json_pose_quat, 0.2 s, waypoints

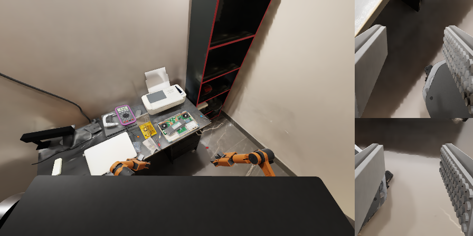R 337 -256 133, 30 26 -92, 64 -77 -1, 38. L 326 214 103, 36 -17 -92, -39 -92 2, 39. Base. Camera 56 2 956, 61 0 -79, 0 -100 1
{"right": {"position": [0.337, -0.256, 0.133], "rotation": [0.072, -0.922, -0.332, -0.186], "gripper": 0.038}, "left": {"position": [0.326, 0.214, 0.103], "rotation": [0.049, 0.960, -0.194, 0.196], "gripper": 0.039}, "base": [0.000, 0.000, 0.000]}

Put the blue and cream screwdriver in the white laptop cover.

{"right": {"position": [0.335, -0.257, 0.124], "rotation": [0.070, -0.925, -0.331, -0.175]}, "left": {"position": [0.322, 0.215, 0.096], "rotation": [0.046, 0.962, -0.196, 0.187], "gripper": 0.038}, "base": [0.000, 0.000, 0.001]}
